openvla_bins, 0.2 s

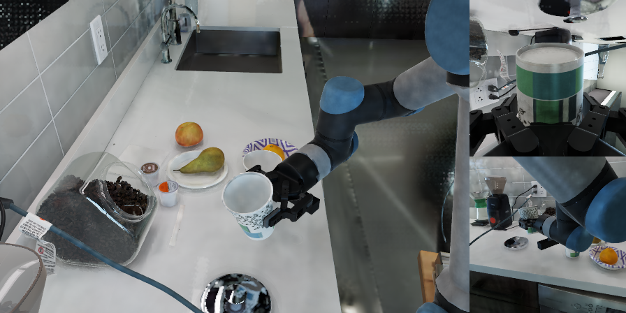R 28 94 749, -70 44 -56, 71 41 -57, 76. Camera 666, 0 -81 -58

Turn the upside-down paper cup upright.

128 135 134 129 129 127 227
